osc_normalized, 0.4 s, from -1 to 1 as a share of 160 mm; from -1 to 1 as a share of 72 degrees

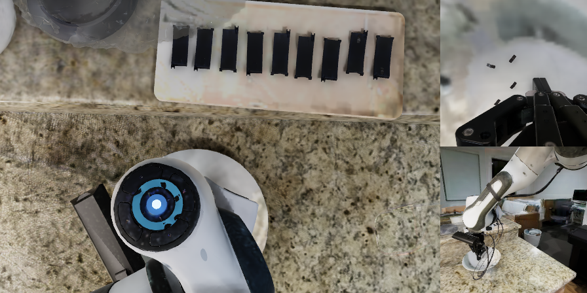R 560 277 23, 0 0 -100, 88 48 0, 2. Camera 554 222 803, 12 1 -99, 3 -100 -1

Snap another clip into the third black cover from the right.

[0.239, -0.255, 0.533, 0.001, -0.001, 0.248, 0.98]
